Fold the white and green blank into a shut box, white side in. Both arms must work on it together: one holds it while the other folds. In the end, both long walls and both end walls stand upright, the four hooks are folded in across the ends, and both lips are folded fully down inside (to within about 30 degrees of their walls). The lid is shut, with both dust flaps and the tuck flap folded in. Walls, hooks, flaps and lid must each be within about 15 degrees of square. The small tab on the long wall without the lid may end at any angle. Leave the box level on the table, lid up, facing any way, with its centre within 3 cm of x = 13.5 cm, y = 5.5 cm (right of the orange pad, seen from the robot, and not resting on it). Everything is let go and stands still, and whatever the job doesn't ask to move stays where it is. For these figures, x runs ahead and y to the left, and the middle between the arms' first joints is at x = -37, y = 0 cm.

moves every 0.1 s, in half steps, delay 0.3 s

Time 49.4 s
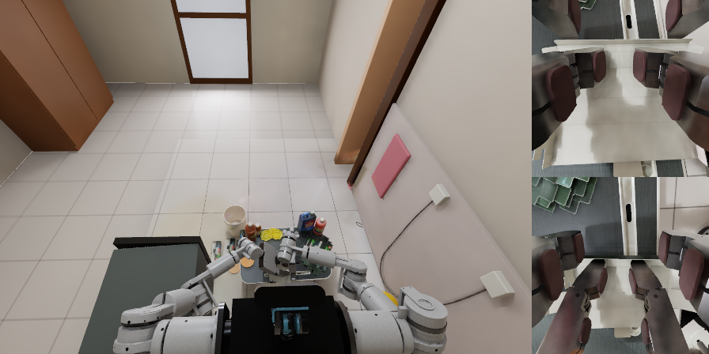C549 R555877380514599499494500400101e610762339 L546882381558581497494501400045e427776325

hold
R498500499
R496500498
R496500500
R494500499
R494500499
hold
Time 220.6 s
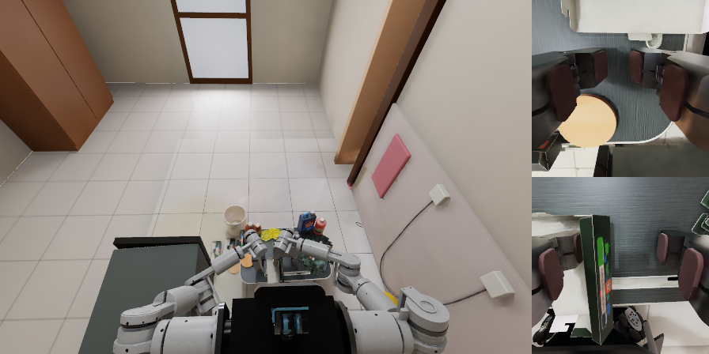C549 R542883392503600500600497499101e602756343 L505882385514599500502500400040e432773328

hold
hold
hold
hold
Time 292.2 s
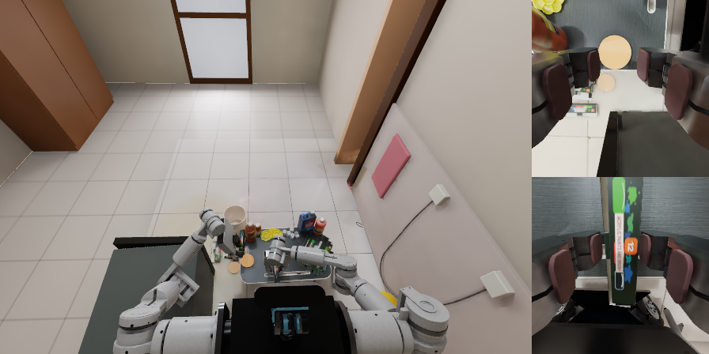C549 R527881379500600499600500502058e597756341 L472838394528596502504501400057e402770332

hold
hold
hold
hold
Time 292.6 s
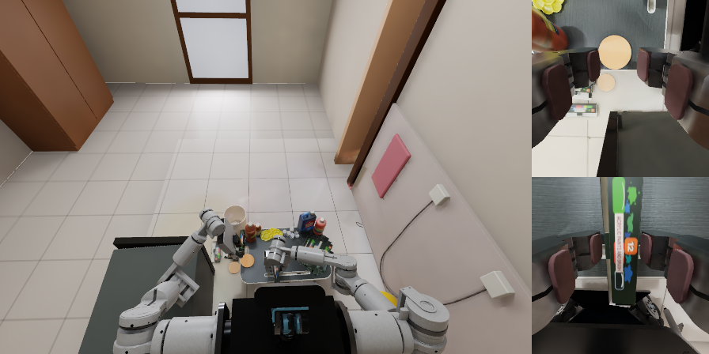C549 R527881379500600499600500502058e600757341 L472838394528596502504501400057e402770332

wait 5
R500500500514500502500
R501498503530500502500
R503500497532498501500
R502502494533498499500
R502502494518498499496
R501504492
hold
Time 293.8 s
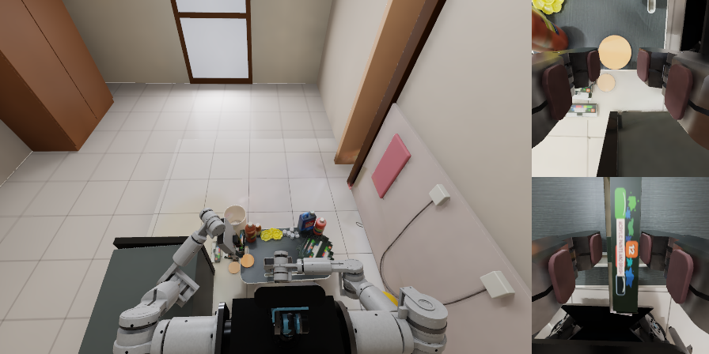C549 R526880381499597524600500501058e606762338 L472838394528596502504501400057e402770332

hold
hold
hold
hold
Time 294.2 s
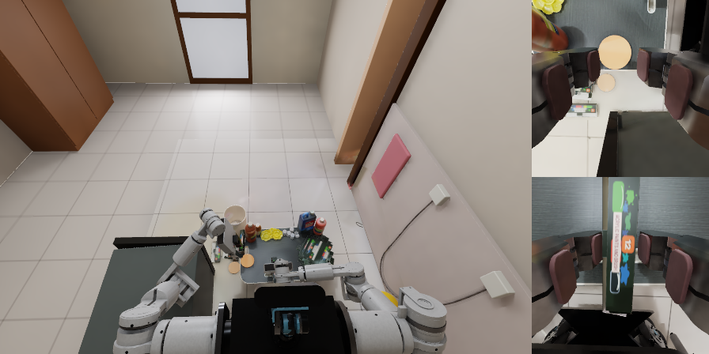C549 R526881379499597525600500503052e608764337 L472838394528596502504501400057e402770332

hold
hold
hold
hold
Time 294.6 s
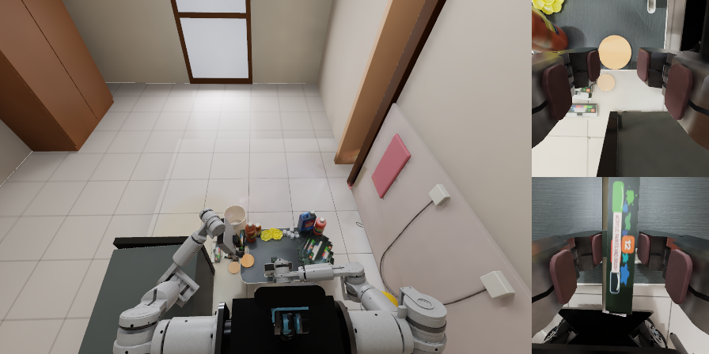C549 R526881379499597525600500503052e608764337 L472838394528596502504501400057e402770332

hold
hold
R495500502
R491500507
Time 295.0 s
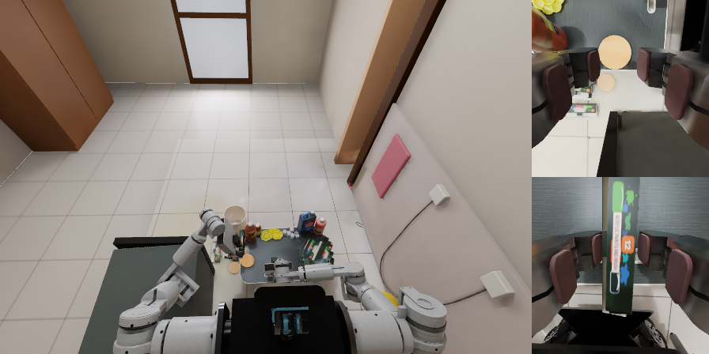C549 R526881379499597525600500503052e608764337 L472838394528596502504501400057e402770332

R484500513
R477498514
R482498512
R479500513
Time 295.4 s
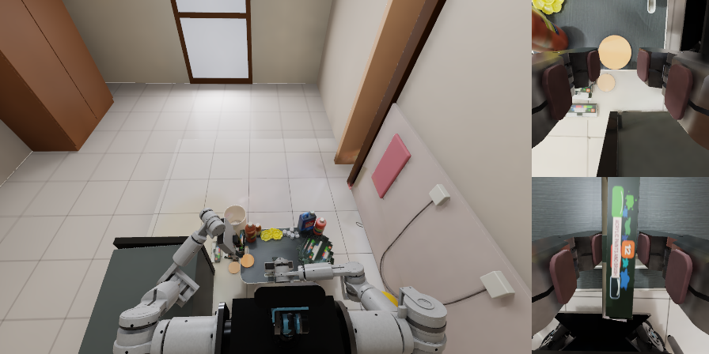C549 R527882381501597525600499502052e606764337 L472838394528596502504501400057e402770332

R477500514
R476498516
R478498515
R478500515
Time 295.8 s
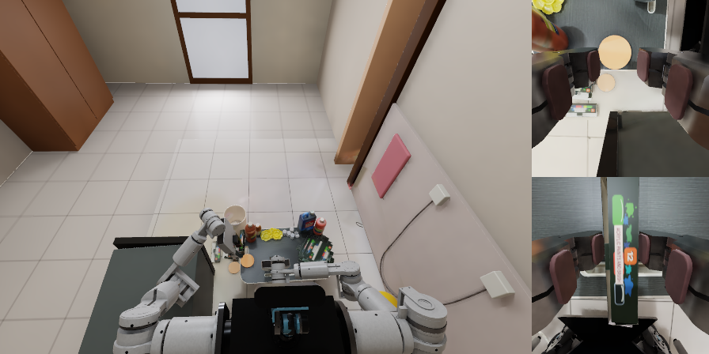C549 R522882384500597525600499502052e601762337 L472838394528596502504501400057e402770332

R477500514
R474498515
R477498514
R485498511
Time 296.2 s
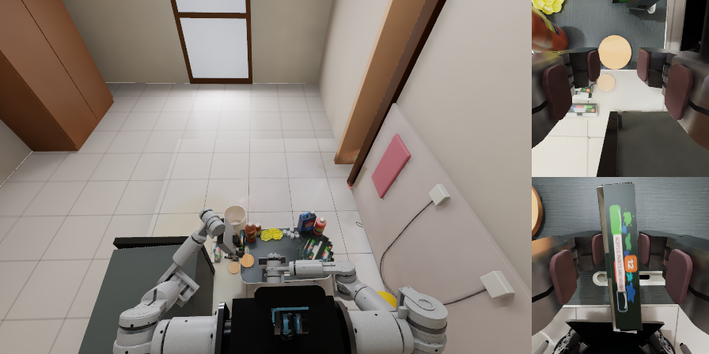C549 R518881388500597525600499502052e595760337 L472838394528596502504501400057e402770332

R485500509
R485500511
R483500510e481484503
R485500509
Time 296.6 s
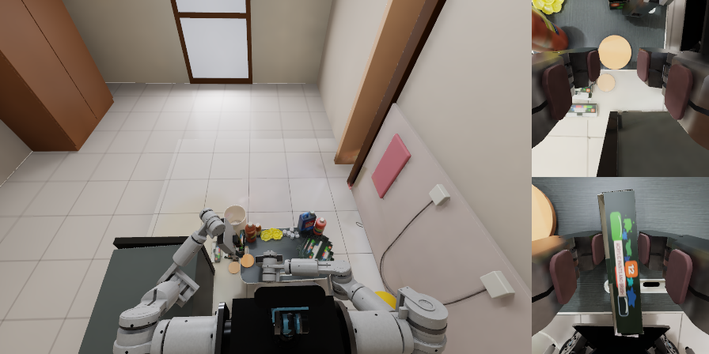C549 R514881390500597525600499502052e590758336 L472838394528596502504501400057e402770332

R487498510
R488498508
R491498505
R491500505
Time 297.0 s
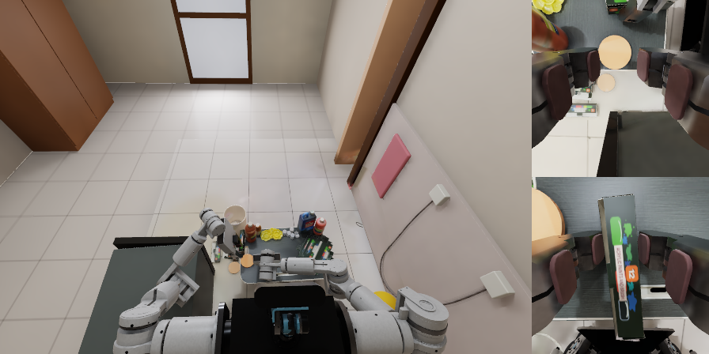C549 R511881392500597525600499502052e586755336 L472838394528596502504501400057e402770332

R491500505
R491500505
R491500505
R494500504
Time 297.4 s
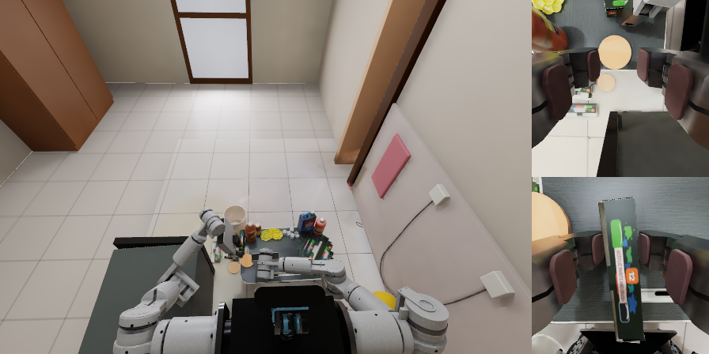C549 R509881393500597525600499502052e583754335 L472838394528596502504501400057e402770332

R494500504e496490505
R495500502e495490507
R496498505
R496498505
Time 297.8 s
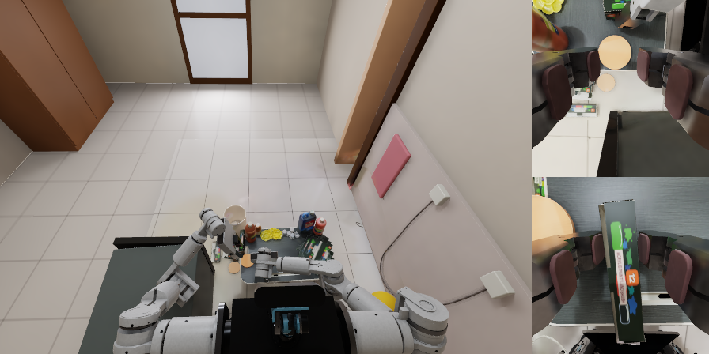C549 R508882394500597525600499502052e580753335 L472838394528596502504501400057e402770332

R496498505
R496498505
R498500506
R498500506e498490506
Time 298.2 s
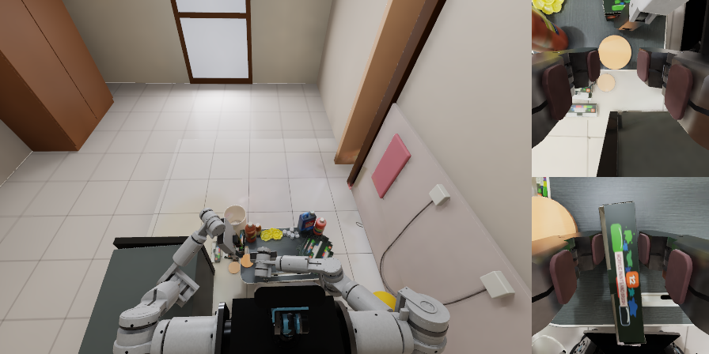C549 R507882395500597525600499502052e579751336 L472838394528596502504501400057e402770332

R498498506
R496498505
R496500505
R494500504
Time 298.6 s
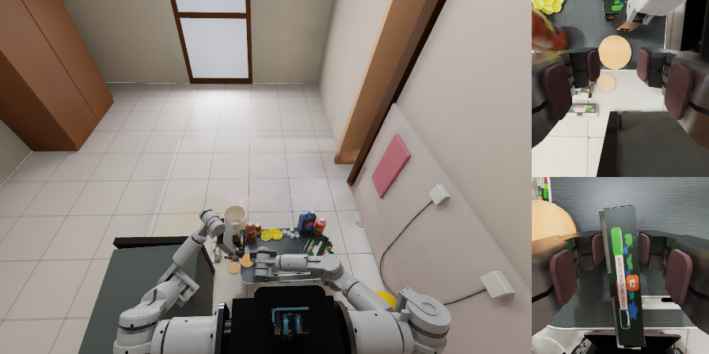C549 R506881396500597525600500502052e578747338 L472838394528596502504501400057e402770332

R497500503
hold
hold
hold
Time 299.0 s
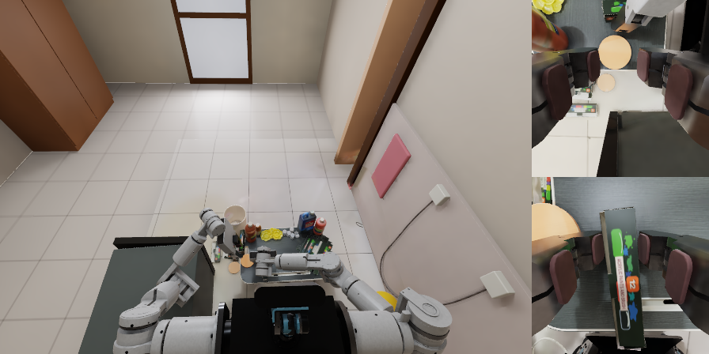C549 R506881396499597526600500502052e578745339 L472838394528596502504501400057e402770332

hold
R500500500508500501500
R500498500515500500500
R504500502510498498500
Re505514493
Re507514494
hold
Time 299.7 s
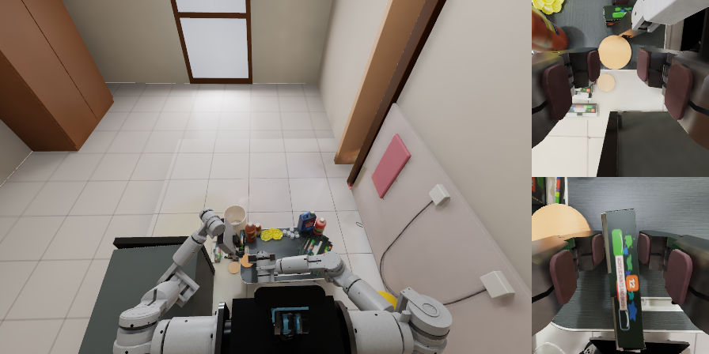C549 R503880395498595532600501503052e580746340 L472838394528596502504501400057e402770332

hold
R500500500500500500496
hold
hold
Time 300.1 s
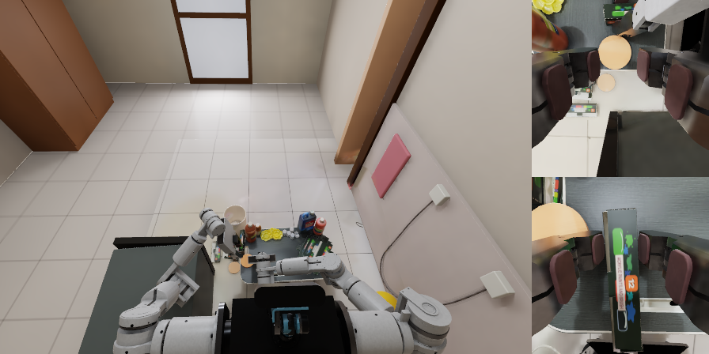C549 R503881395498595532600501503052e580747339 L472838394528596502504501400057e402770332

hold
hold
hold
hold
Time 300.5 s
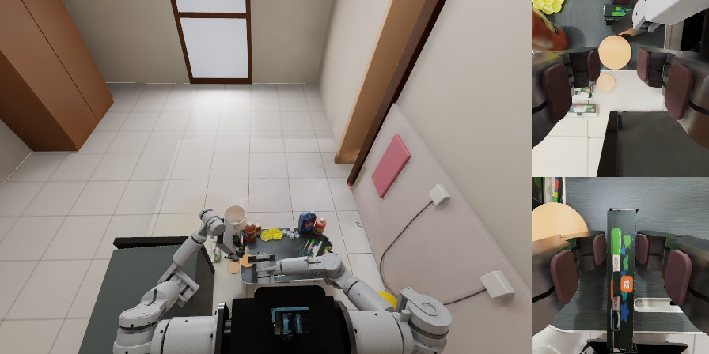C549 R503881395498595532600501503047e580747339 L472838394528596502504501400057e402770332

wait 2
R499500506
R502500512
R500500515
R497500516
R497500516e497514488
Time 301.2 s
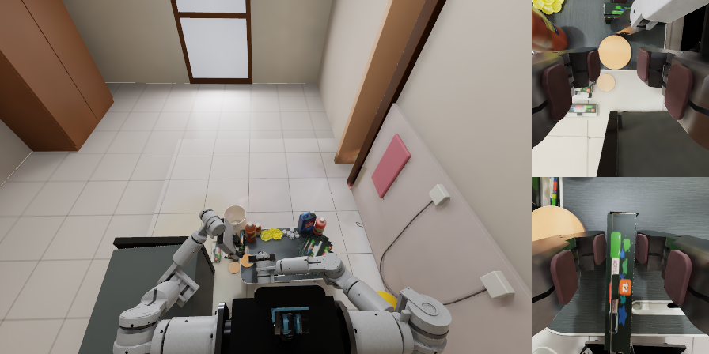C549 R505881397499595533600500503047e579748339 L472838394528596502504501400057e402770332

R500498511e501516487
R498500506
R499502508
R502500512
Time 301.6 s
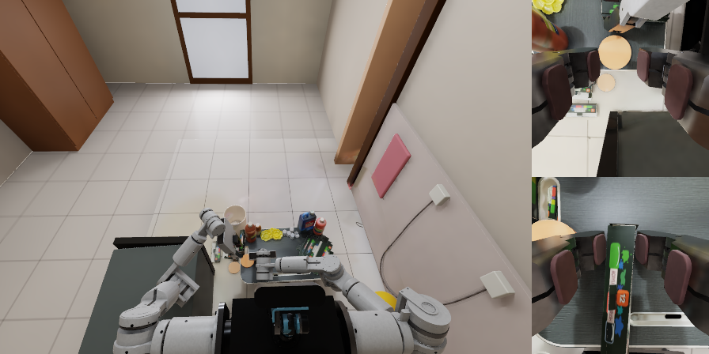C549 R505881401499594533600500502047e579748337 L472838394528596502504501400057e402770332

R500500511
R500500511
R498498510
R499498508
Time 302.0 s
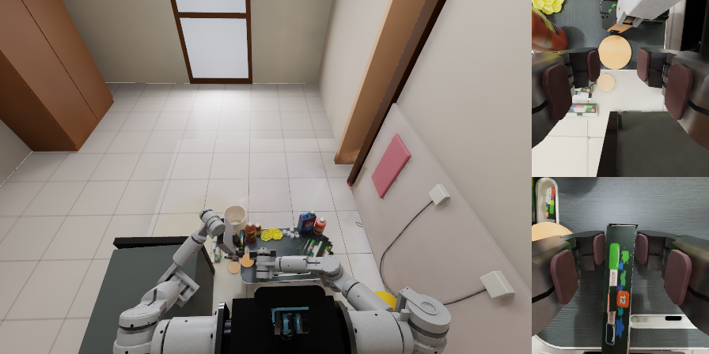C549 R505881402499595532600501502047e578748337 L472838394528596502504501400057e402770332

R499500506
R499500506
R499500508
R499500506
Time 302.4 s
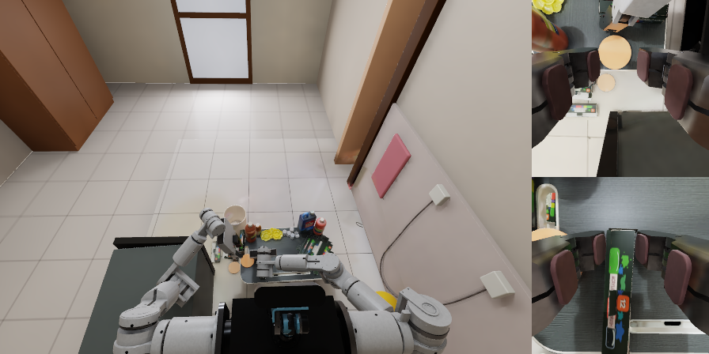C549 R505881404498595532600501503047e578746338 L472838394528596502504501400057e402770332

R499500506
R499500506
R498500506
R498500506
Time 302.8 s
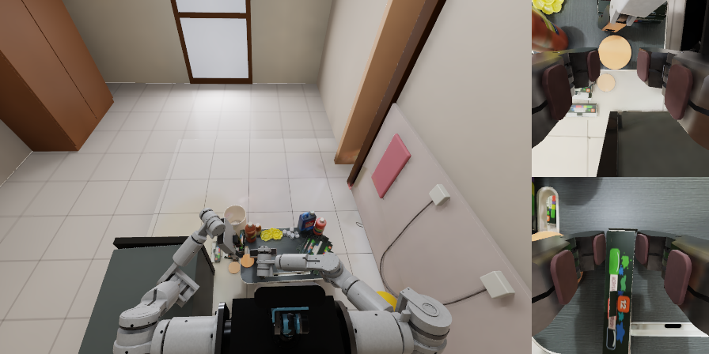C549 R505881405498595532600501503047e578746339 L472838394528596502504501400057e402770332

R499500506
R498500506
R498500506
R498500506
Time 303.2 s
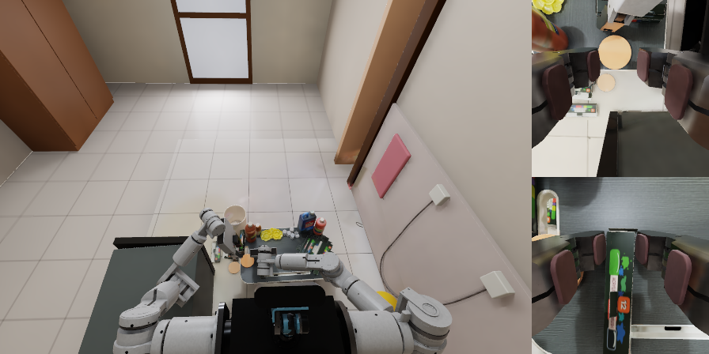C549 R505881406498595533600502503047e578745339 L472838394528596502504501400057e402770332

R498500506
R498502506
R498502506
hold
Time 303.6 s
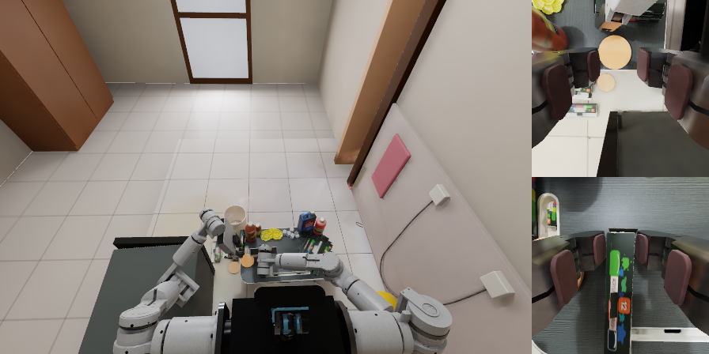C549 R505881407497594533600502503047e578745339 L472838394528596502504501400057e402770332

hold
hold
R499500497500500500516
R501498494500500500516
R500498496
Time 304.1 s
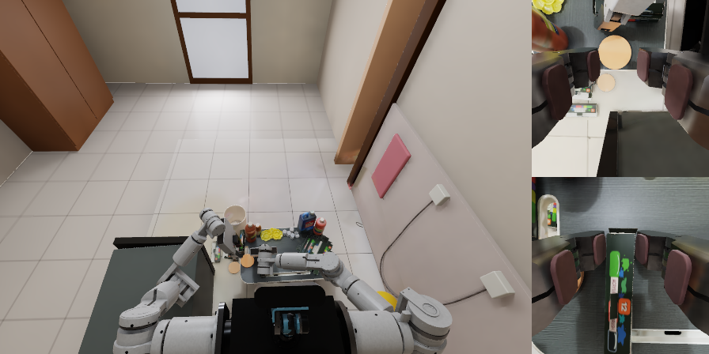C549 R505881407497594533600502503047e578745339 L472838394528596502504501400057e402770332

hold
R500480496494502498500
R502460490490504493500
R498446488493504495500e503478514
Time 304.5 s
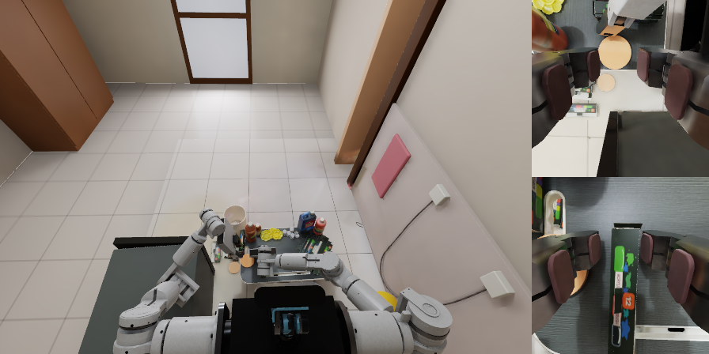C549 R504881406496594533600503504062e578744340 L472838394528596502504501400057e402770332

R496444483
R496466479500500500483
R497486481500500500483e520520500
R500496478e513532490
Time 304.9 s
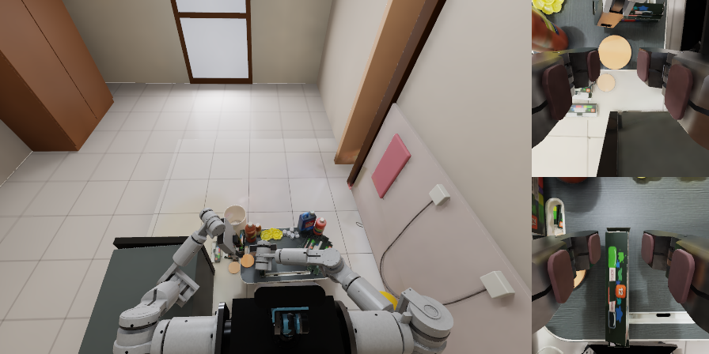C549 R506873405500596529600500501062e578741342 L472838394528596502504501400057e402770332

R497498477
R499498482
R500498489
R499500491500500500484e508522491
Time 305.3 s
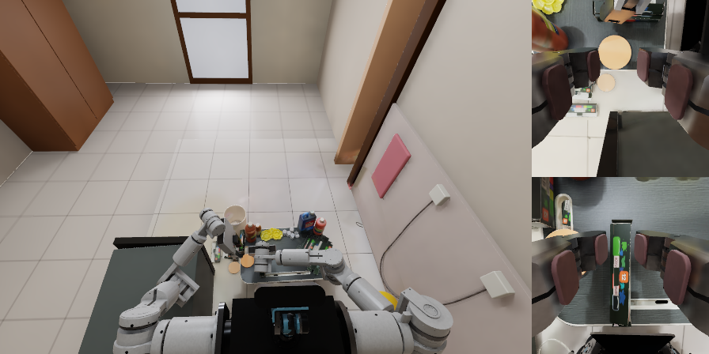C549 R505868400500596529600500502044e580743342 L472838394528596502504501400057e402770332

R500502489500500500485e510528487
R499506482
R499504487
R500504489
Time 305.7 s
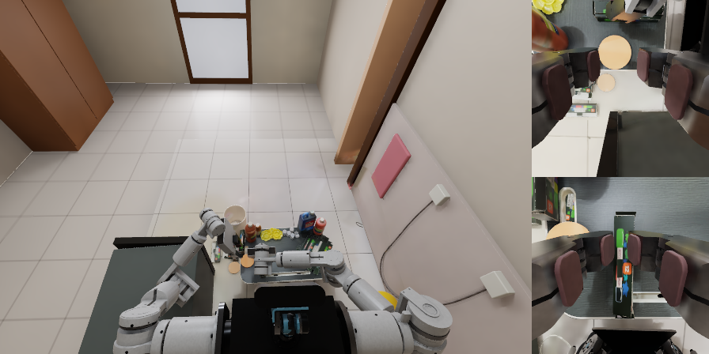C549 R504868398500596529600500502025e581745341 L472838394528596502504501400057e402770332

R501504492
R501502494e506516492
R501502494e504518491
R497504488
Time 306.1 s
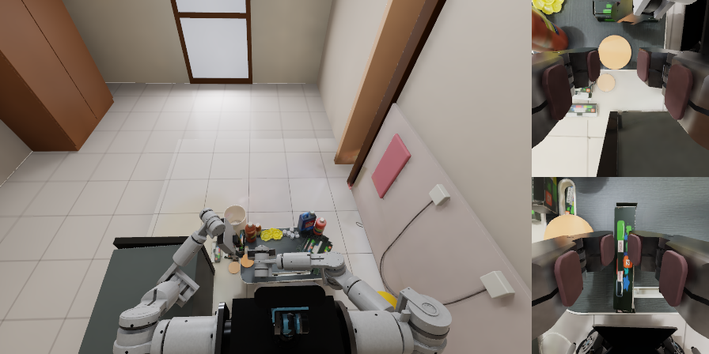C549 R504869395499596529600500502025e582747340 L472838394528596502504501400057e402770332

R499502493
R500502496
hold
R502502496
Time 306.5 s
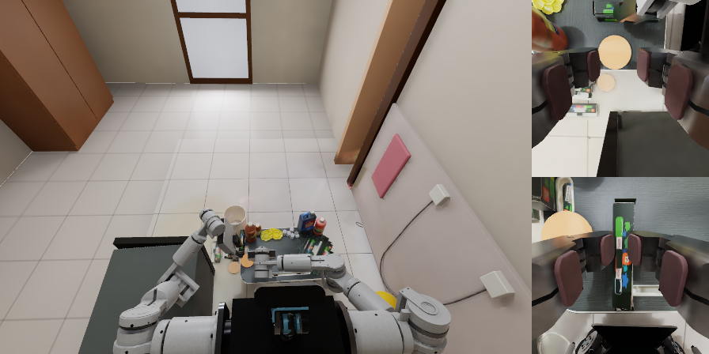C549 R504869394500596529600500502027e582749339 L472838394528596502504501400057e402770332

R500502496
R500504496
R499504497e503512493
R500504496e503512493
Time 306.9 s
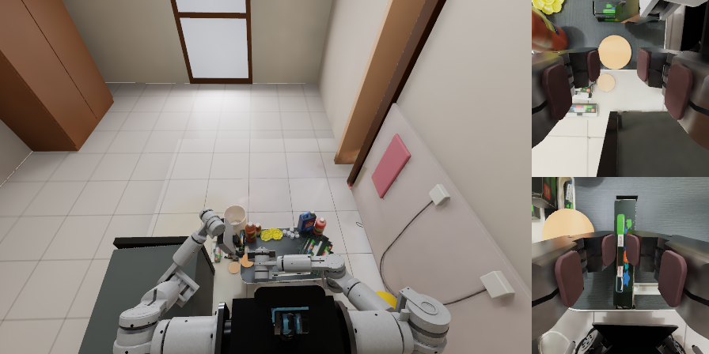C549 R504870393499596529600500502027e583750339 L472838394528596502504501400057e402770332

R499504493
R501504498
R500504500
hold
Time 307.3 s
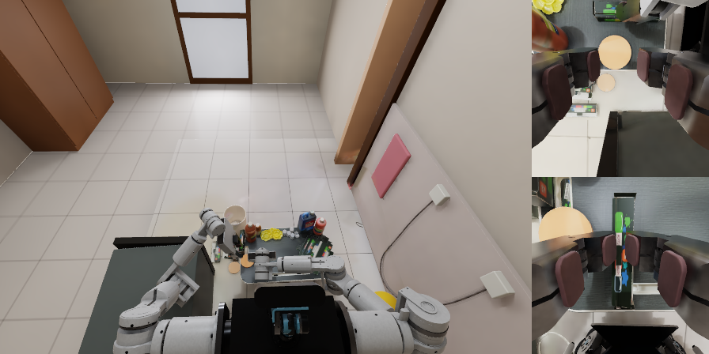C549 R504871393500596529600500502024e583751338 L472838394528596502504501400057e402770332

hold
hold
hold
hold
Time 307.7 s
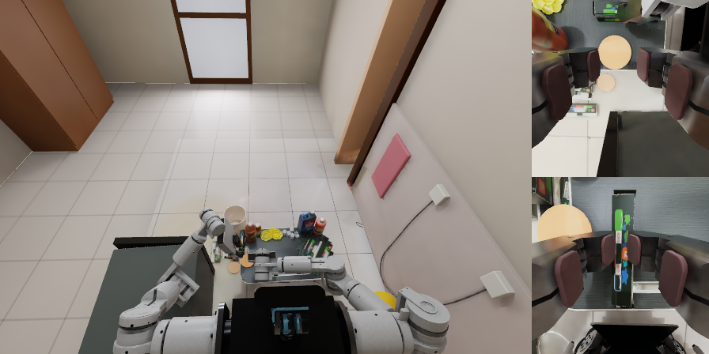C549 R504871392500596529600500502023e583751338 L472838394528596502504501400057e402770332

hold
hold
hold
hold
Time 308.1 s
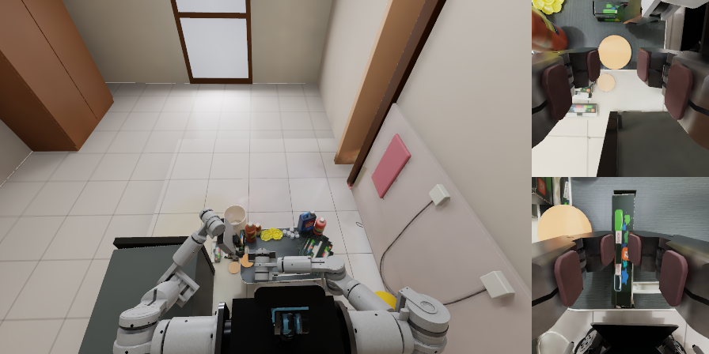C549 R504871392500596529600500502025e583751338 L472838394528596502504501400057e402770332

hold
hold
hold
hold
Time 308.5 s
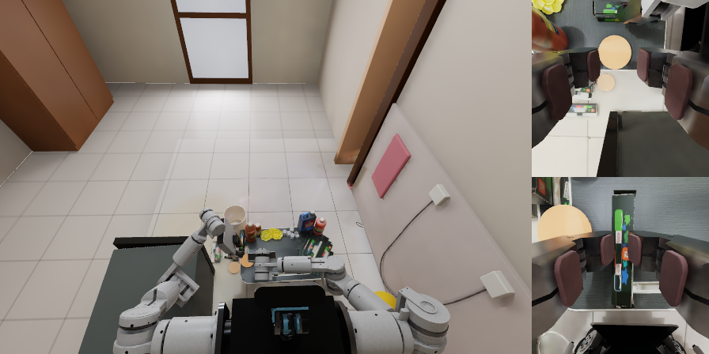C549 R504871392500596529600500502027e583751338 L472838394528596502504501400057e402770332

hold
hold
hold
hold
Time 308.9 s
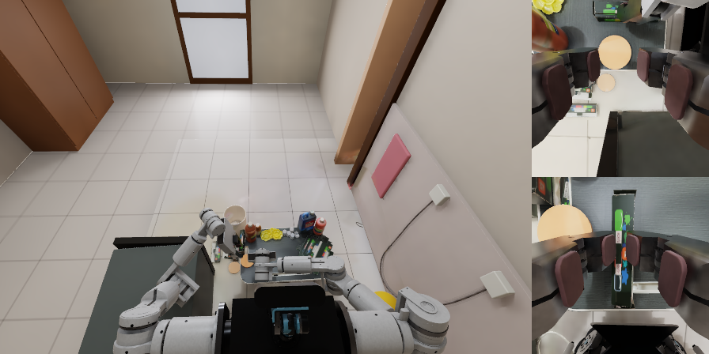C549 R504871392500596529600500502027e583751338 L472838394528596502504501400057e402770332

hold
hold
hold
hold
